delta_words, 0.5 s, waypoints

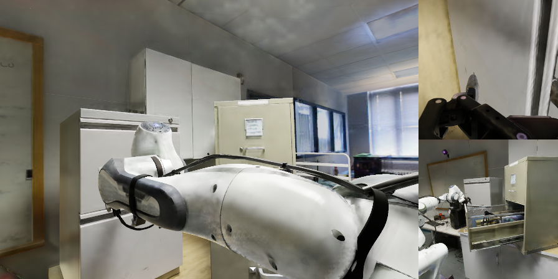R -262 216 668, -38 75 54, -45 -66 60, 88. Camera 552, 0 -3 100, 100 3 0

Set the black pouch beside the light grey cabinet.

R right 16 down 14 near 3 tipnear 2 tipright 1 open 1
